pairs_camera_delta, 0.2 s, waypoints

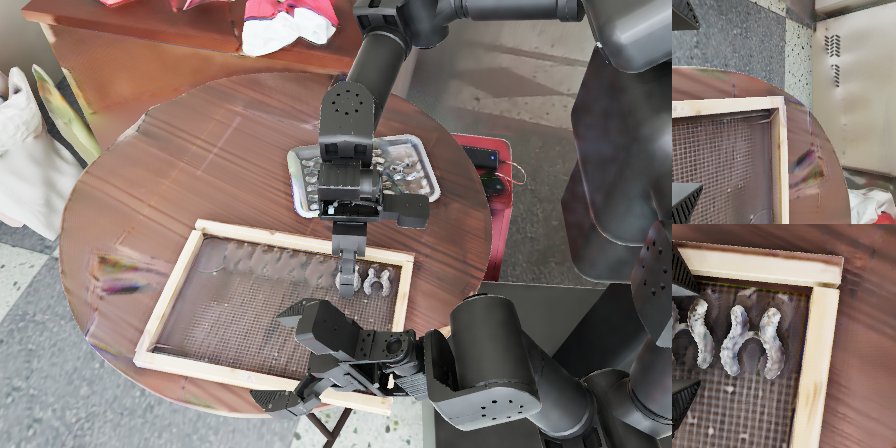R 21 99 977, -1 61 79, -6 79 -61, 67. L -107 191 753, -78 19 59, 25 -78 58, 108. Camera 846, 0 -61 -79

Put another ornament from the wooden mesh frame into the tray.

R: position x=+1 y=+0 z=+0 rotation rx=+0.0 ry=+0.0 rz=+0.0 grip=-2
